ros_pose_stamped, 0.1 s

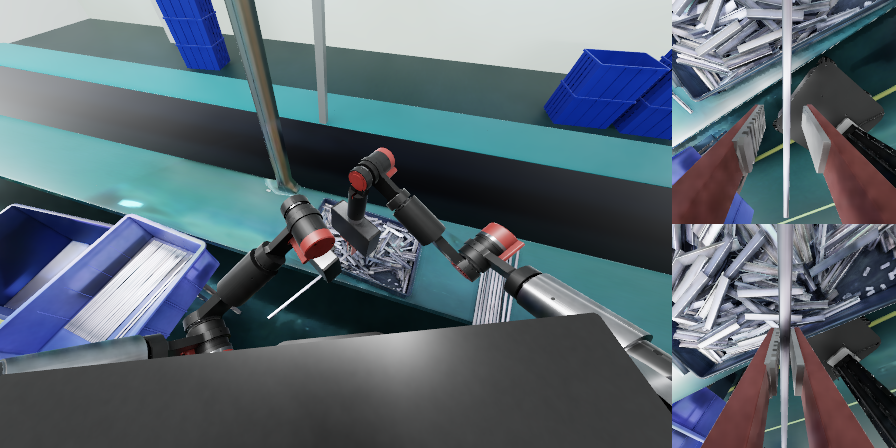R 446 -87 121, -1 0 -100, -81 -59 0, 8. L 380 9 150, 7 -10 -99, -81 -59 0, 30. Base. Head -6 54. Camera 106 -7 743, 58 -5 -81, -9 -100 0
right_pose: {position: {x: 0.4458, y: -0.0871, z: 0.1210}, orientation: {x: -0.891, y: 0.454, z: 0.003, w: 0.001}}
right_gripper: {position: 0.0080}
left_pose: {position: {x: 0.3805, y: 0.0086, z: 0.1504}, orientation: {x: 0.889, y: -0.454, z: 0.056, w: 0.027}}
left_gripper: {position: 0.0301}
base: {forward: 0.0000, left: 0.0000, turn_left: 0.000}
head: {pan: -0.098, tilt: 0.947}

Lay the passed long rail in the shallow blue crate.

right_pose: {position: {x: 0.4474, y: -0.0896, z: 0.1276}, orientation: {x: -0.890, y: 0.457, z: 0.002, w: -0.002}}
right_gripper: {position: 0.0000}
left_pose: {position: {x: 0.3806, y: 0.0083, z: 0.1502}, orientation: {x: 0.888, y: -0.455, z: 0.056, w: 0.027}}
left_gripper: {position: 0.0297}
head: {pan: -0.098, tilt: 0.946}
